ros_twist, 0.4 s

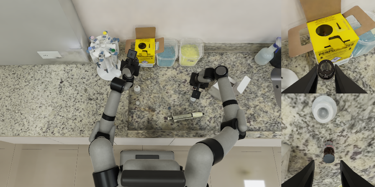R 499 -279 70, 5 -3 -100, 30 95 -1, 39. L 592 74 198, 81 -31 -50, -36 -93 -1, 25. Camera 15 27 1242, 35 2 -94, 1 -100 -1

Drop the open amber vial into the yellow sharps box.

right_twist: {linear: {x: 0.000, y: 0.000, z: 0.000}, angular: {x: 0.00, y: 0.00, z: 0.00}}
right_gripper: {position: 0.038}
left_twist: {linear: {x: 0.034, y: -0.012, z: 0.026}, angular: {x: 0.00, y: 0.00, z: 0.07}}
left_gripper: {position: 0.014}
